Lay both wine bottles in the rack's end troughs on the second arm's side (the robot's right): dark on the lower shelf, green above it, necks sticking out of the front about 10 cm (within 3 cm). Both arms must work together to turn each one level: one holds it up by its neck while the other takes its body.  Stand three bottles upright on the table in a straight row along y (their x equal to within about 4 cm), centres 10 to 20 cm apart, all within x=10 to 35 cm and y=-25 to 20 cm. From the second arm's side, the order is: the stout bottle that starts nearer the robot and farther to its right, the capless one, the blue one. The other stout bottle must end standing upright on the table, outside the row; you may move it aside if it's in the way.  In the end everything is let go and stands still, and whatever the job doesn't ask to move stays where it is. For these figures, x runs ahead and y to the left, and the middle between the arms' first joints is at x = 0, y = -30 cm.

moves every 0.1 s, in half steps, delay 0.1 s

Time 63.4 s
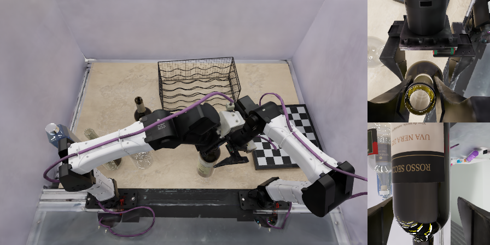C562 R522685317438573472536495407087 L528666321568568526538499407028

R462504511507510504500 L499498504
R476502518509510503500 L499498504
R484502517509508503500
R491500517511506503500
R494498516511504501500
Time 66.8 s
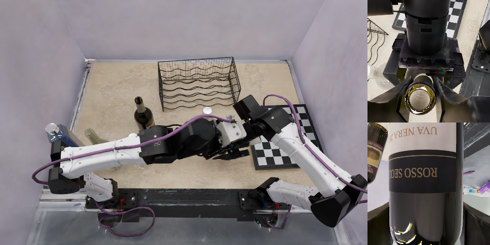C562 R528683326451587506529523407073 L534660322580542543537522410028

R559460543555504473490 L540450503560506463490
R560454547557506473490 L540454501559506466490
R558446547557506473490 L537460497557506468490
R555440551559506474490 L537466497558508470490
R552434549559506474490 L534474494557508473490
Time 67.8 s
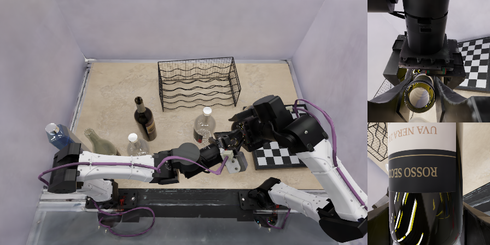C562 R547669338482579558536560429073 L547652322589487544543557430028

R548396550570512477490 L540526488555512488490
R546388549573514478490 L542534487553512490490
R546380549573514480490 L545544491552512493490
R545374547576516482490 L546554493549512496490
R538380543569514486490 L543564496542512502490
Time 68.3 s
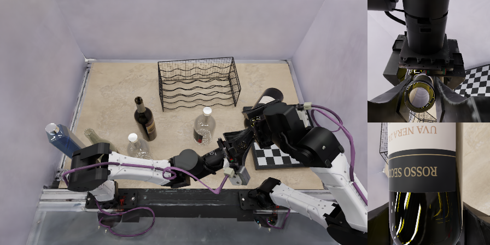C562 R557660341497561579545572447073 L553648321586460532551567446028

R532384538564514491490 L541574496534510509490
R520402534552512499490 L538578495524508516515
R517412528543512504490 L536582494513508523515
R514420527536512508490 L531584491506506527514
R515424531534514509490 L527582492502504529500
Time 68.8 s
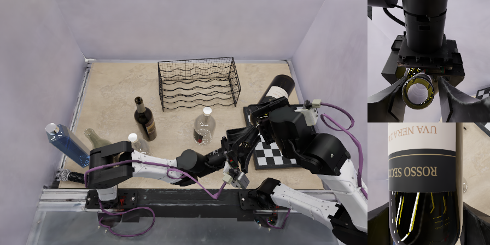C562 R560654342499549587551575459073 L555647321582448523557570456042

R526422546536514508490 L518580482500504529500
R534418559538512508490 L510578470499504532500
R538428570538508501490 L493562462493502533500
R528436573538496495490 L475546457489500534500
R502458564538482487490 L461534474480496539500
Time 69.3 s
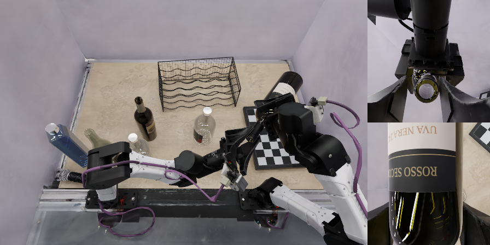C562 R566655348506547588550575457073 L553644317583448521555571456042

R492480557534474475490 L448520501475490537500
R484476544533476478490 L463542517475488541500
R479472542537474477490 L473600529467488550500
R482464543542478479490 L486652536459490560500
R488446543546486486490 L507668529464494561500
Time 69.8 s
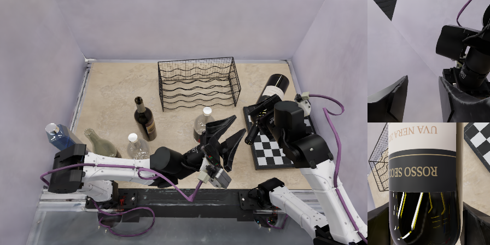C562 R564671351500553585569561462073 L537627318579447531562563453042

R494426542544494495490 L518658518473498556500
R493402540547498503490 L529642512481498549500
R495392541548502507490 L536640508485500548500
R494408542545500503490 L522638512483498547500
R492434542543494496490 L498650521474496547505
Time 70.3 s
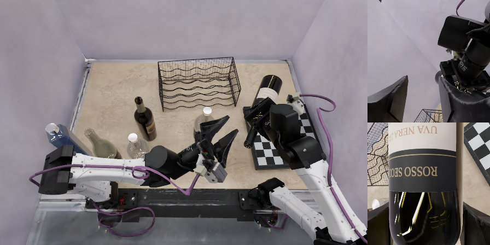C562 R563674352498552585575557466073 L535633320582456537558563448042

R488462543538490489490 L474654531468492545505
R487486541533488484490 L451644538462490541500
R487476539532490488490 L460620528468492534500
R485474542531490486490 L460624527467492535500
R481474547533488486490 L460636527463492538500
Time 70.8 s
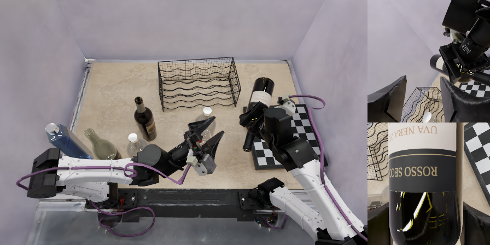C562 R562683352497553584584547473073 L526641325582467547556559442046

R477484551535486483490 L453652531459490544500
R478502552532484480490 L440642530455488545500
R481510554531484476490 L433634526450488544500
R481496554532486482490 L441630520452490543500
R477494557532486482490 L438628516451490546506
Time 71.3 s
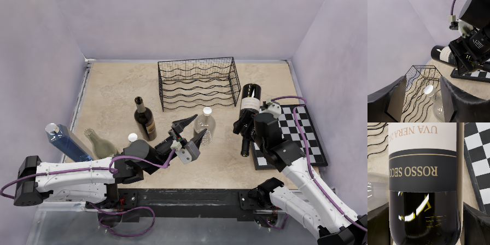C562 R560699353494558581594530485073 L512648331580482557557550435046

R474496560534484482490 L437624512449488546506
R475488562535486483490 L443612511453490545500
R476498561534486482490 L433596507450490542500
R477500563534488482490 L427594507447490541500
R478488565536490487490 L436594502451492540500
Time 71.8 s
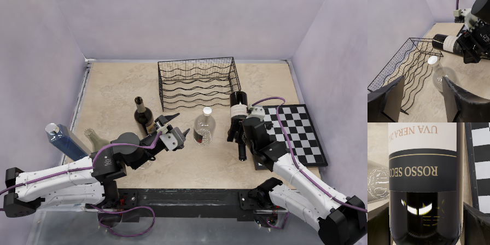C562 R557713354492562578599513499073 L499653335576503565559540430052

R480496565533494490490 L435598498449494538500
R482498566531496493490 L434602497445496539500
R484490565532498497490 L438598495446496537500
R489500555525500499490 L432594497443496534505
R493506548521502500490 L430596498438498531505
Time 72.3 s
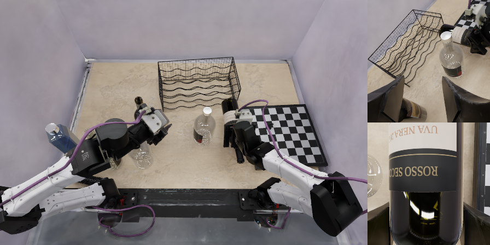C562 R557727355494567574600500508073 L486654339569520569563529428053

R491494548522502504490 L441594497444498529500
R494490542520504504490 L441586499441500526500
R495480539519504507490 L446582499440502522500
R490470543521504508490 L452576500443502519500
R488464545524504510490 L447572505442502517500
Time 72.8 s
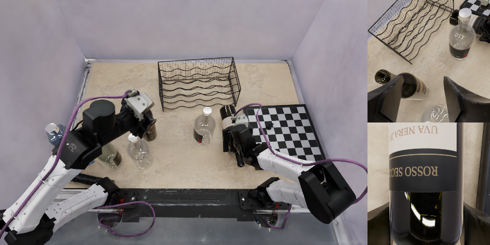C562 R558734354496571570599496510073 L471657347559538572571518432056

R488462545524504512490 L450570500442506517500
R488460543524506512490 L452564500446506514500
R488460543524506512490 L456562499450506513505
R490460543524506510490 L469564488452510512505
R490460543524506510490 L473560485455510511500
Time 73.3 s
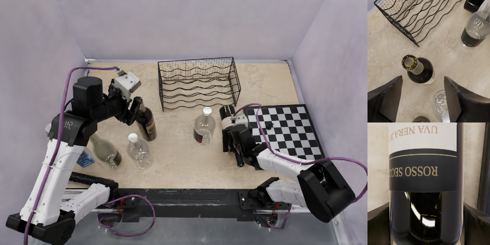C562 R557734354495571571599496511073 L461659354553553567574509434060

R490460543524506510490 L476554484459508510500
R491464540522506510490 L481550478462508507500
R492468536519504507490 L490550474466508506500
R493472527516504506490 L495548475468508503500
R496478520511502503490 L496548474470508503500
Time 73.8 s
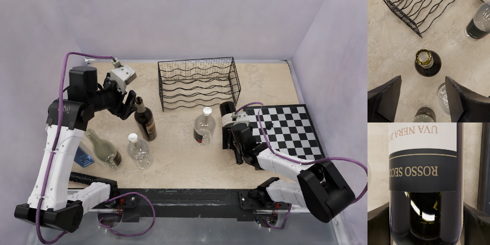C562 R556731358494566575600499509073 L456660357550559563575507434060

R496486514507502502490 L494544479470506503500
R498490507 L492542481472506504500
R497494505 L493542483472506504500
R497496503 L496542478471506502500
R497496503 L501544475471508502500
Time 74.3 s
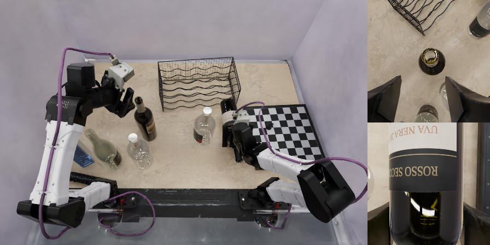C562 R556730359495563577600499508073 L454659359549560563576507435060

R496496501 L504546472471508502500
R497496503 L507546469473508500500
R499496502 L505546469473508500500
R499496502 L506546471473508500500
L504544472475506501500
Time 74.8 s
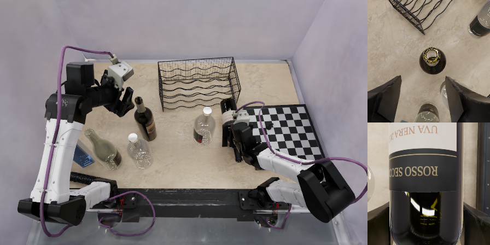C562 R556730359494563578600499508073 L454660359550562561575505434060

L503536476477504501500
L502526479484502501500
L501518483490502501500
L501512489
L501508496
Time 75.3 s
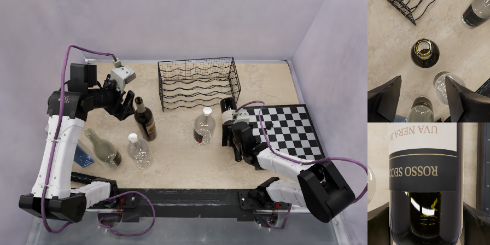C562 R556729360494563578600500508073 L454664356551567554574499432060

L499504498
hold
hold
hold
R501504498498498499490
R501506496
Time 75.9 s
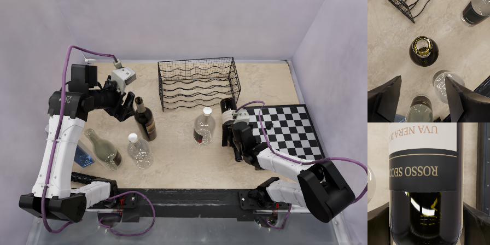C562 R556730359494563577600499508073 L454665355550568553574499432060

R501508498494498500490
R500512500492496500490
R501512504492496500490
R498514507492496500490
R493512512492494500490
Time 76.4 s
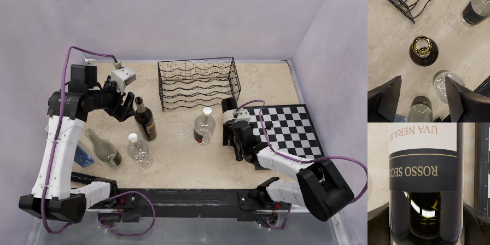C562 R557730360496565576600499506073 L454665355551568554574499432060

R489508520494492502490
R487504519497492503490
R489502518499492502490
R486502517499492502490
R485500521501494504490
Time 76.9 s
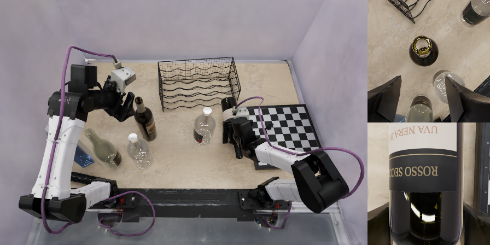C562 R557731363496567574600498507073 L454665355551567554574499432060

R486500523501494504490
R489500520501496504490
R491498519
R490498515504496505490
R489498512504496505490
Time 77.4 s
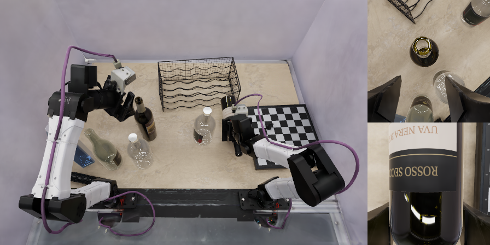C562 R558732366498568573600497506073 L454665355551567554574499432060

R488498508504494505490
R487500506501494504490
R489500505501494504490
R489500505501494504490
R489498505501496504490
R491498505
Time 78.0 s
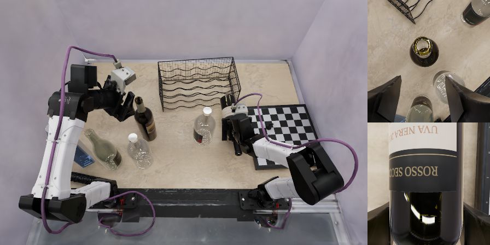C562 R557732366496568574600498507073 L454665355551567554574499432060

R495498504
R497498503
hold
hold
hold
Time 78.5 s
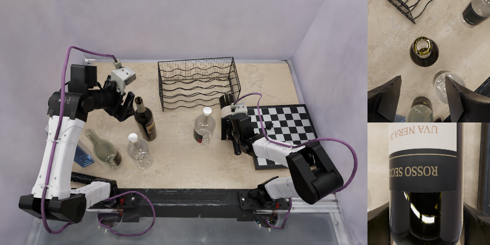C562 R556732367494567574600499508073 L454665355551567554574499432061

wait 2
R500500506502498501490
R496498516
R496498535504498501490
R493498548506498500490
R491498561507498502490
R490498564507498502490
R490498565507496502490
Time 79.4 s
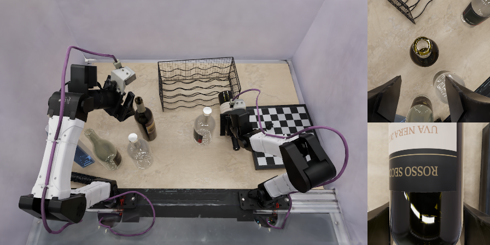C562 R555733375495566575600499508073 L454665355551567554574499432061

R490498564505496503490
R491498561504496501490
R490498559
R493504552498496501490
R495510545494496500490
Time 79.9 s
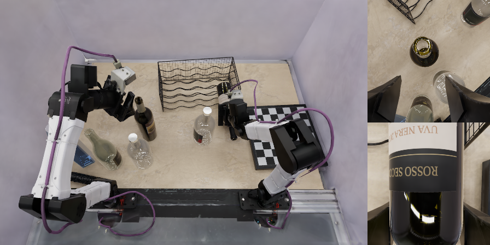C562 R554733388495565576600499507073 L454665355551567554574499432061

R501524523485496498490
R507538502478496496490
R509548474471496494490
R512556455467494493490
R509556445469494493490
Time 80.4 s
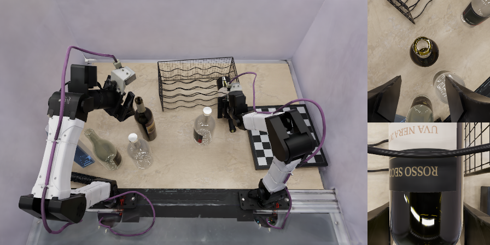C562 R555734395495566575600500506073 L454665355551567554574499432061

R510558441469494493490
R508558441469494495514
R510558441469494495511
R512554421467496493511
R516554399464496492500
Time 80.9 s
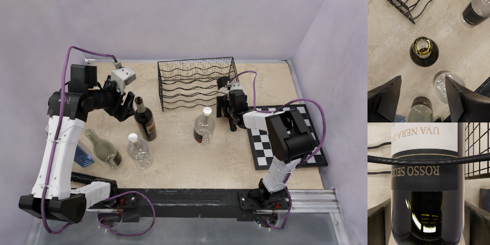C562 R554733396495566575600500507084 L454665355551567554574499432061

R522544370464498492500
R527536352462498492500
R526534355464498492500
R522528358467500493500
R525534353466502491500
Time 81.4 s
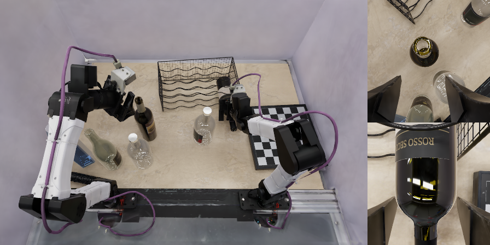C562 R555726388493564577600501508084 L454665355551567554574499432061

R527550365462502491500
R524548391468502491500
R521550415472502492500
R521566417468502491500
R522570418466500489500
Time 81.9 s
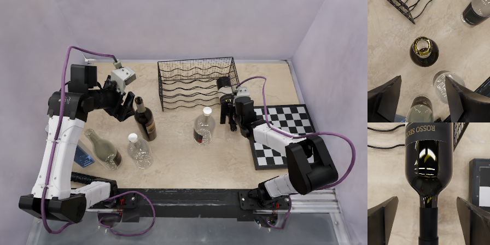C562 R555720381492561579600503508084 L454665355551567554574499432061

R521572423466500489500
R523576422466500489500
R523576422466500489500
R523576422466500489500
R521570429466500489500
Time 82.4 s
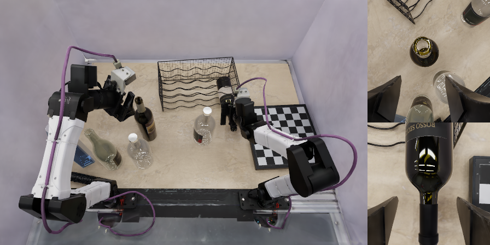C562 R556723379492563577600502508084 L454665355551567554574499432061

R515554444472500492500
R511536459479500494500
R508526471484500494500
R506516479488500495500
R503508491493500498500
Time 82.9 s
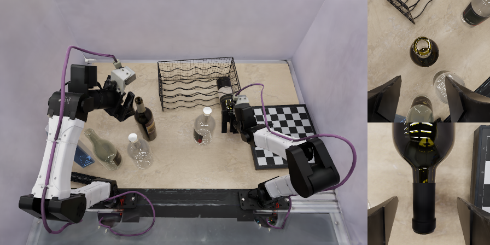C562 R558729372495572570600500508084 L454665355551567554574499432061

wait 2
R499496504
R500496506
R500496506
R500496506
R500496506
R499496504
R497496505
R499496504
R499496504
R499496504
R497496505
R494496508502500499475
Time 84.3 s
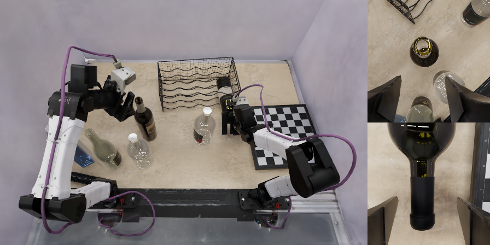C562 R558730371495573568600500508084 L454665355551567554574499432061

R491496513502500499475
R492498515502500499468
R491500513500500500485
R495506506498500499460
R496508501498500499460
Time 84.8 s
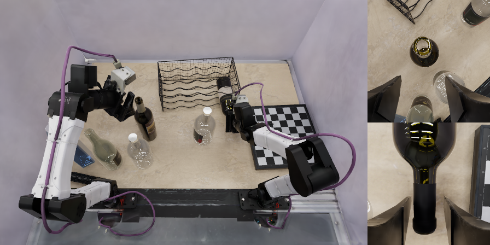C562 R557728373495572570600500508038 L454665355551567554574499432061

R498508501498500499462
R498508501498500499473
R498508501498500499473
R498508501498500499473
R499508498
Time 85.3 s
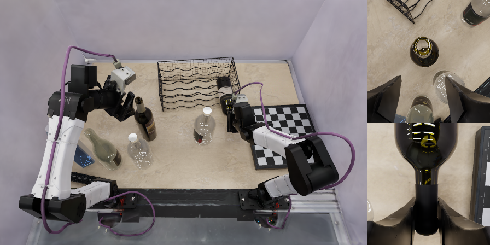C562 R557728374494572570600500508028 L454665355551567554574499432061

R501506496
R500506494
R500506494
R502510499
R503512503
R506518513
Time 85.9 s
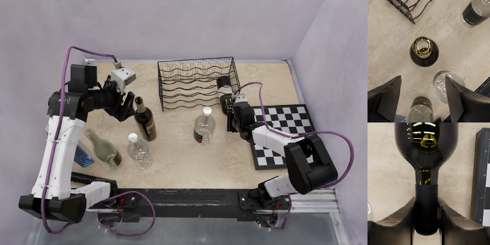C562 R557729374495571570600500508028 L454665355551567554574499432061

R508520521
R508518527
R505514532
R504510534
R504508534
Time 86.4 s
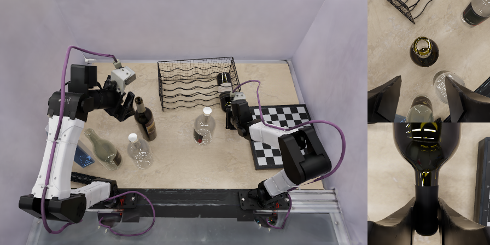C562 R556731380495572570600500507028 L454665355551567554574499432061

R504506534
R503506532
R505506524
R505504515
R506504505
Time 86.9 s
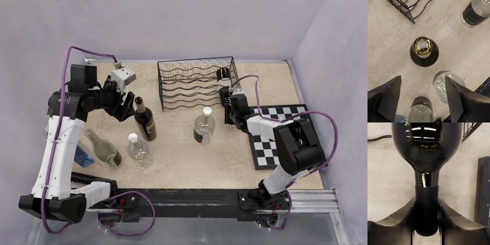C562 R556731385495572570600500507028 L454665355551567554574499432061

R506504500
R506504500
R506504500
R506504500
R504504499
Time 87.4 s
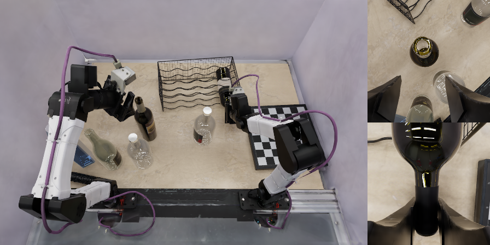C562 R556731386494572569600500508028 L454665355551567554574499432061

R504504499
R503504497
R503504497
R503504497
R503504497
R503504497
R499496498
R495486497
R495486497498502499531
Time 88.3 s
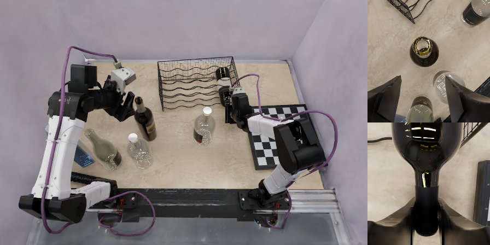C562 R556731386494572569600500509028 L454665355551567554574499432061

R495488497499502498531
R497488497499502498529
R497486503
R497484505
R496482507506504500500
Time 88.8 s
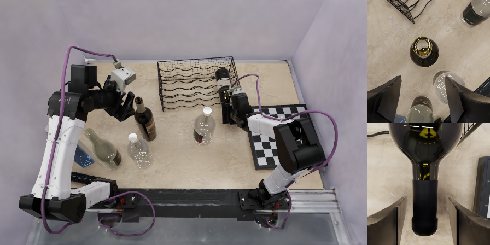C562 R557732384495574567600499509057 L454665355551567554574499432061

R497480509507502502500
R496472499507502502500 L507510508
R493462492505500503500 L513518515
R496440472 L524536532500498500496
R496420453503502503500 L535548546
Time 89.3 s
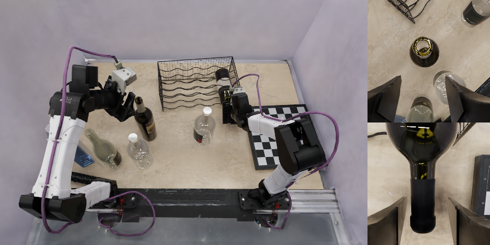C562 R557730384496574567600499507057 L455666356550568553573499432060

R502418429495506506500 L539550553501496498492
R506426408484510509500 L538544558503494497495
R513450388469518514500 L530526552508492498500
R514470373457524517500 L525516543510494497500
R514482358449526519506 L515502531510494497500
